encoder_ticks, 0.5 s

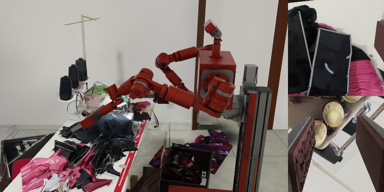R joints -12 114 -63 -114 25 132 33, 423 -271 182, 100 -3 -6, 6 67 74, 28. L joints -20 92 57 -65 120 -23 80, 704 161 142, 81 -15 -57, -18 -98 0, 62. Camera 124 1705 904, 13 -93 -34, -99 -14 0
1907,3348,1327,756,2333,3544,2428,28,1822,3099,2698,1309,3418,1788,2963,62

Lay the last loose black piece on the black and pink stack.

1907,3348,1327,756,2333,3544,2428,28,1782,3082,2671,1229,3461,1746,2922,61
